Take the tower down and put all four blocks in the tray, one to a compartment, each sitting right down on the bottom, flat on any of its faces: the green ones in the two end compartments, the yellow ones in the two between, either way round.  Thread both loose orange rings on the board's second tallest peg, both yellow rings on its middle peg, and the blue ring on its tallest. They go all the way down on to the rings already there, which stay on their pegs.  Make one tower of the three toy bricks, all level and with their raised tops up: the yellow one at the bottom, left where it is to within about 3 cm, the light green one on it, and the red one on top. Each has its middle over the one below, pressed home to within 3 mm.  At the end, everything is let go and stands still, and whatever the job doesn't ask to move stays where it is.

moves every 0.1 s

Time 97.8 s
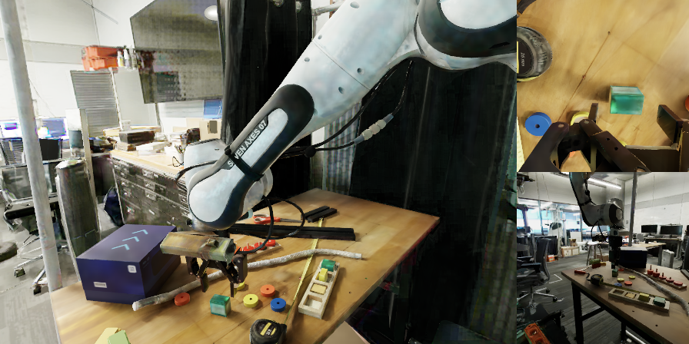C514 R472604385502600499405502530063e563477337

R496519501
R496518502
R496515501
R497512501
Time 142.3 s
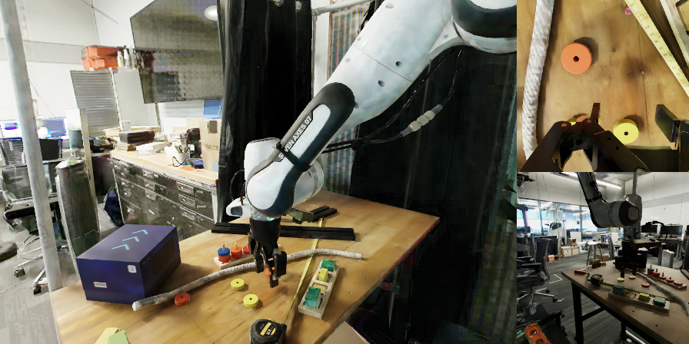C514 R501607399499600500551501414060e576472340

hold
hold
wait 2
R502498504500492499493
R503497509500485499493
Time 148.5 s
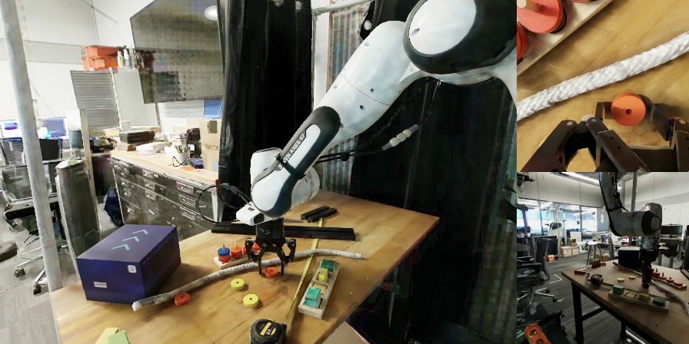C514 R505616419499600499599501488052e574481355

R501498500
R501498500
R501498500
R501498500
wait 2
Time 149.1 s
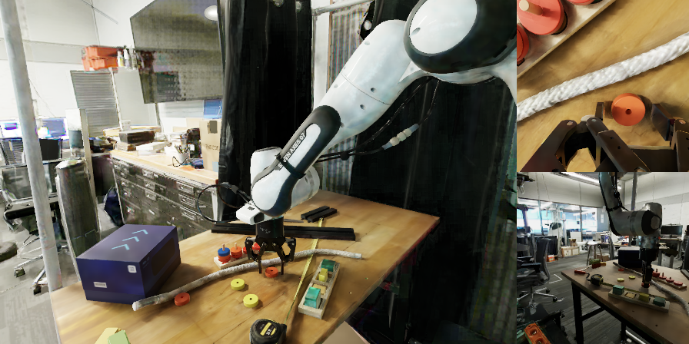C514 R505615419499600500599501488052e574481355

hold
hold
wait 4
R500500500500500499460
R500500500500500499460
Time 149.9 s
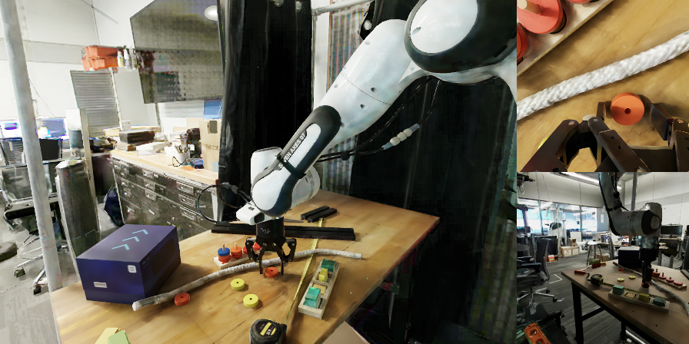C514 R505616419499600500599501488045e574481355

R500500500500500499460
R500500500500500500460
R500500500500500500464
R500500500500500500464
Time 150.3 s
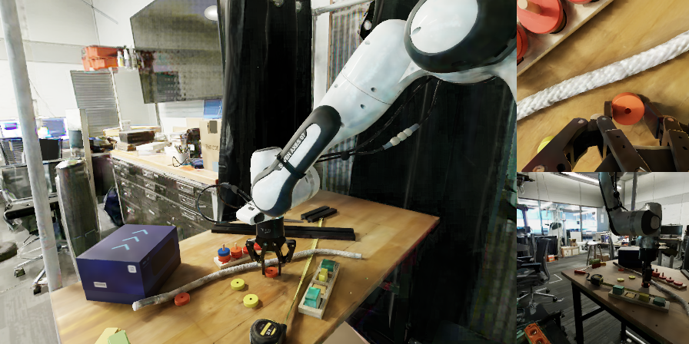C514 R505615419499600500599500488036e574480354

R500500500500500500464
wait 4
R501494499
R502488498
R495472502500505500490
R488458506499509499490
R476447512499516500490
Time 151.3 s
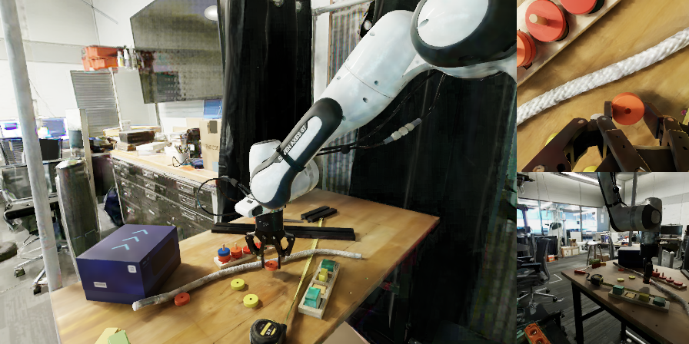C514 R504609421501600501599500483036e575479352

R464442517498520501490
R463456516498524501490
R466472514497526501490
R470489513497528501490
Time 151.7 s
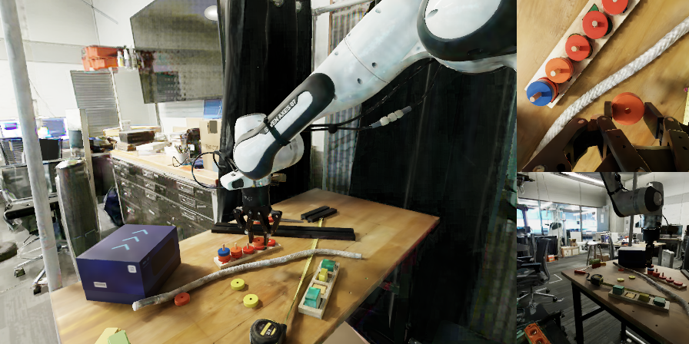C514 R496594425501600503592500461036e574478350

R471500514496529502490
R470507516496529502490
R469510517496529502490
R468511518496529502490
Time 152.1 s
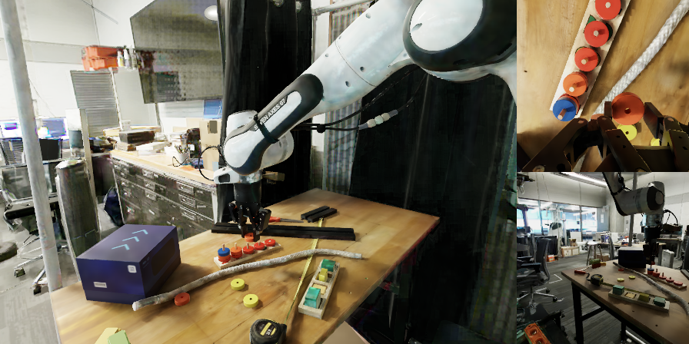C514 R490593428501600503577502436036e570481352

R467511518496529502490
R467512518496524502490
R468513517496517501490
R471513515496512501490
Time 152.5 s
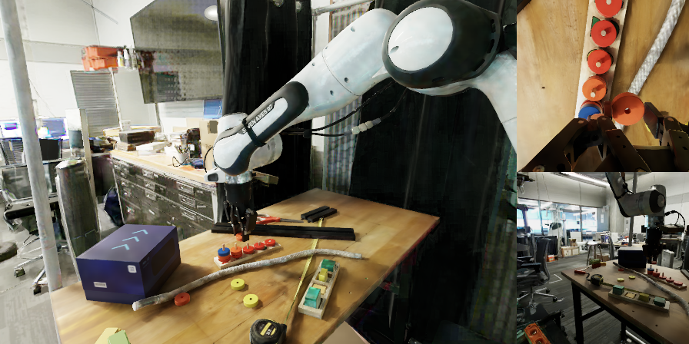C514 R483594432501600503561502421036e566485356

R474513514496509501490
R478512512496507501490
R481511511497506501490
R483511510497505501490
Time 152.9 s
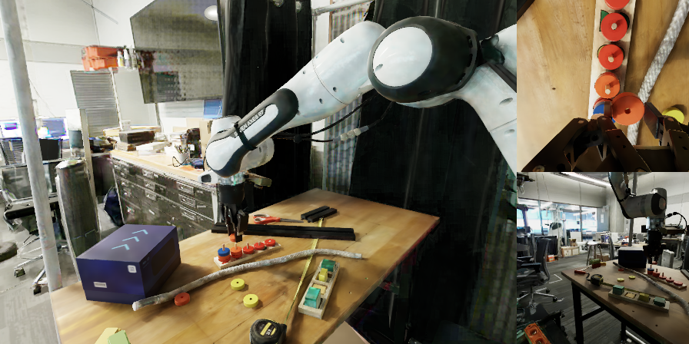C514 R479596434501600503556502417036e562489358

R484510509497505501490
R485510509497505501490
R486510508497504501490
R489509506497503501490
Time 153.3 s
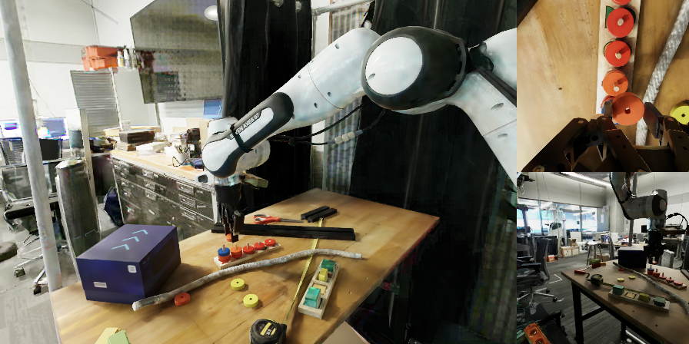C514 R476596436501600503552502415036e560492360

R491509505497502501490
R493508504497501501490
R494507503497501501490
R495507503497501501490
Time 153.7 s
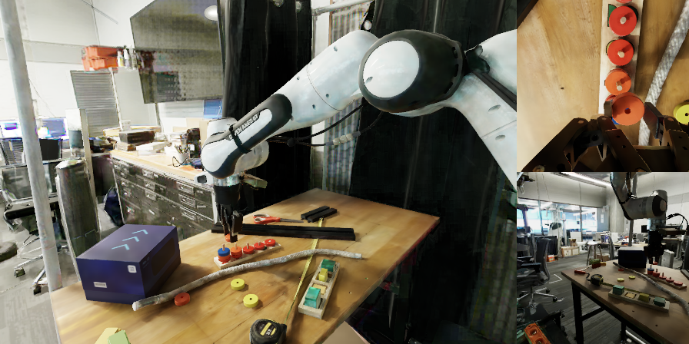C514 R475597436500600503552502414036e560493360

R495507502497501501490
R495507502497501501490
R496505502
R497503502
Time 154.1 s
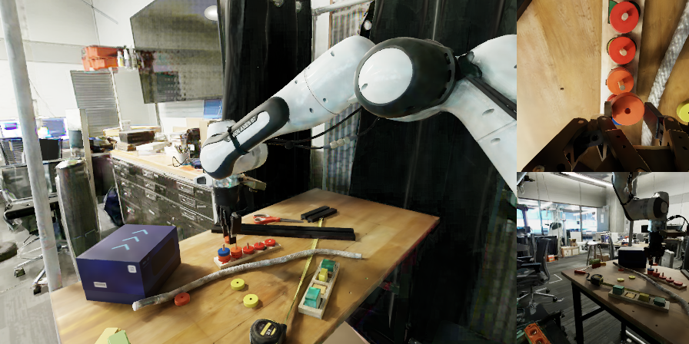C514 R474599437500600500550500413036e559495362

hold
hold
R501498499
R501498499
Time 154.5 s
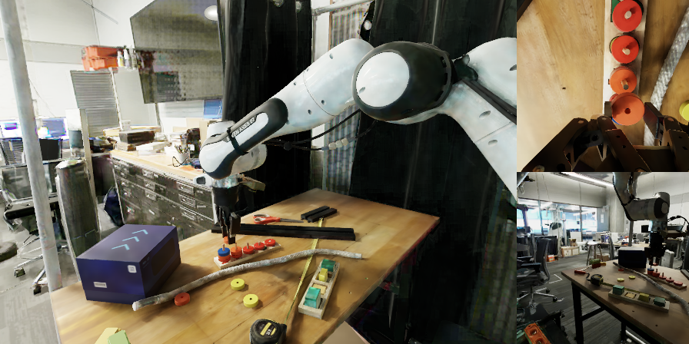C514 R473599437500600500550500413036e558495362

R502499498
R502499498
R502499498
R502499498
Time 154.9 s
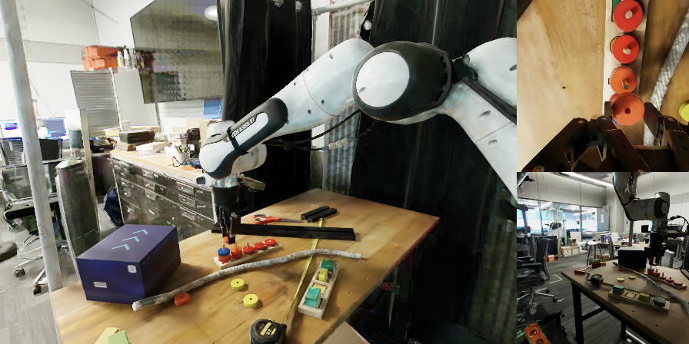C514 R473599437499600500551500414036e559495362

R502499498
R502499498
R502499498
R502499498
R502499498
R502499498
R502499499
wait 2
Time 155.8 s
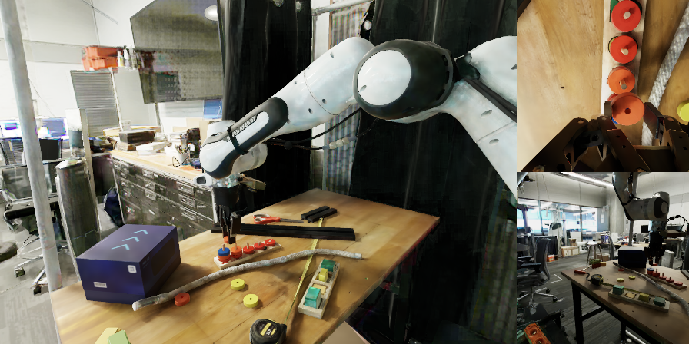C514 R474598437500600500551500414036e559495362

hold
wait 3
R502501503
R504502504
R505502504
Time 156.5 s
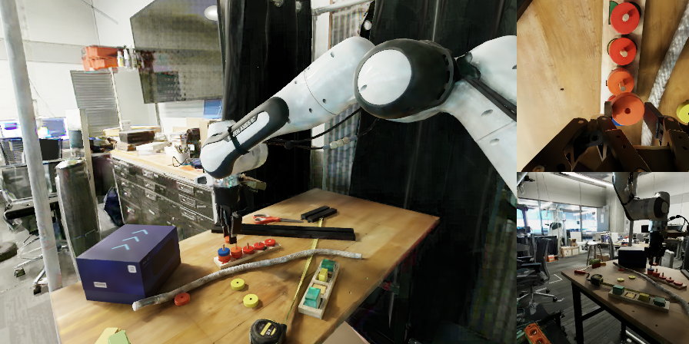C514 R475599437500600500551500414036e559495362

R506502504
R506502505
R505502504
R505502505
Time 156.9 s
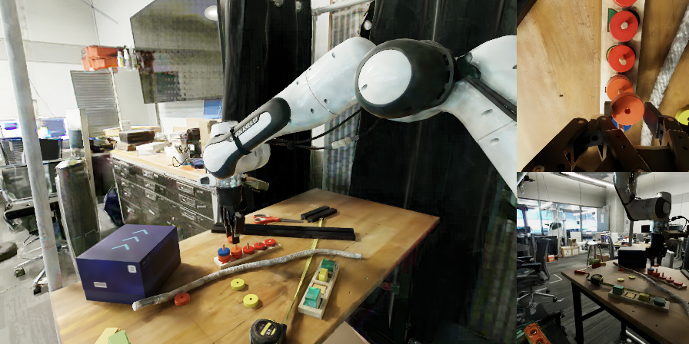C514 R477599438501600499550499414036e560495362

R506502505
R504502505
R502501504
R500501503
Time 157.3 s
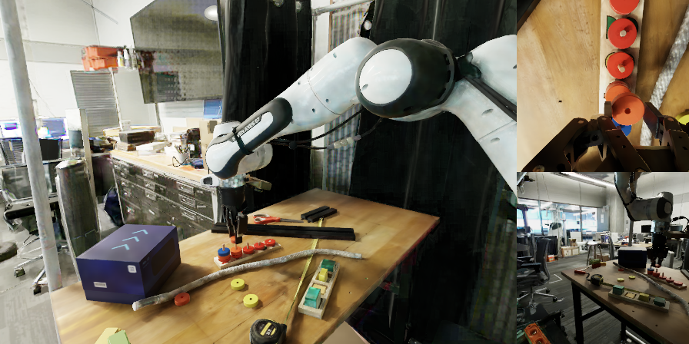C514 R479600439501600499550499414036e560494362

R498501502
R498501502
R498502502
R498502502
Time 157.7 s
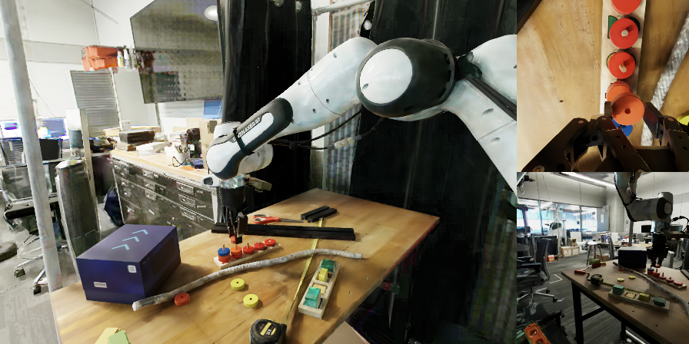C514 R478600439500600500551500414036e560494362

R499502501
hold
hold
hold
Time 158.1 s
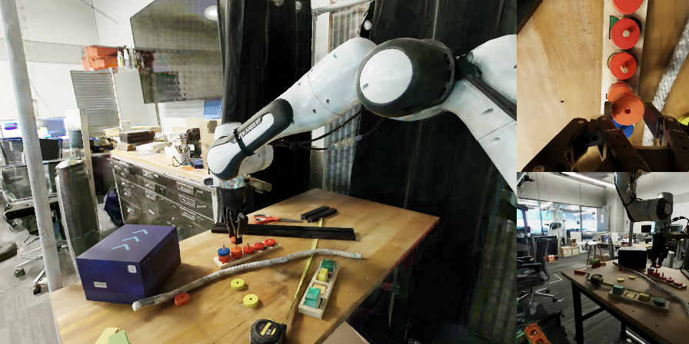C514 R478600439500600500551500414036e560494363

R499501500
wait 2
R499502500
R499502500
R499502500
R499502500
R499502500
R499502500
R499503500
R499503501
R499503501
R499503501
R499503501
R499503501
R499503501
R499502501
R499502501
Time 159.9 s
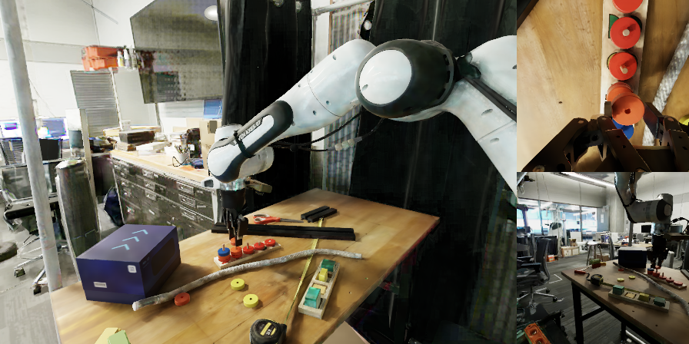C514 R478602439499600500551500414036e560495363

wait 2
R499500501
R499500501
R500501501
hold
R500501502
R500501501
R500501501
R499501501
R499501501
R499501501
R500501501
R500501501
R500503501
R499505501
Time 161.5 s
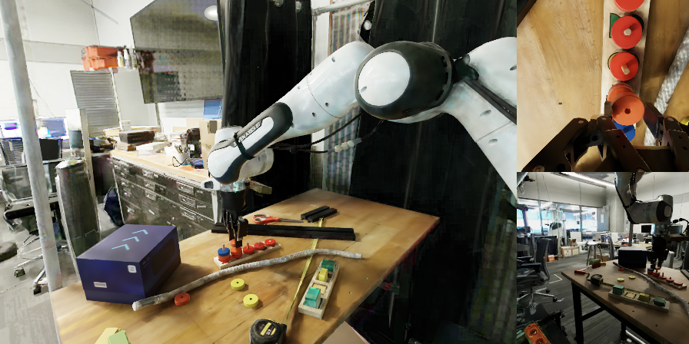C514 R478603439499600500551500414036e560495363

R499507501
R499508502
R499508502
R499508502
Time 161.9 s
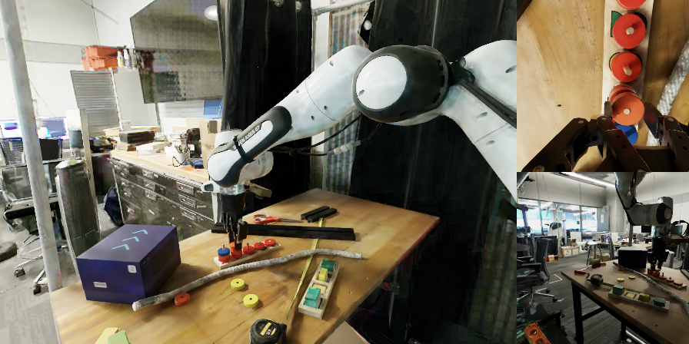C514 R478605439499600499551500414036e560496364

R500506501
R501505500
R501502500
hold
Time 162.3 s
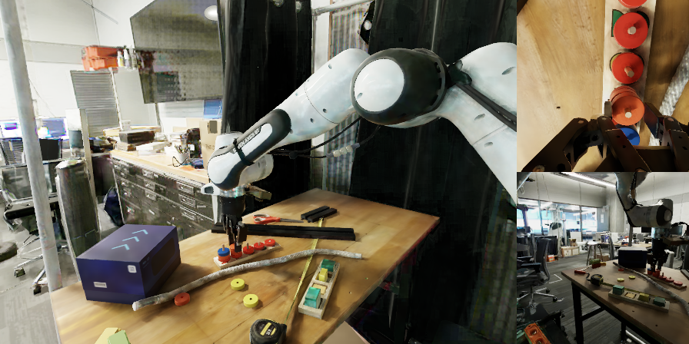C514 R478607439499600499551500414036e559497364

hold
hold
hold
hold
hold
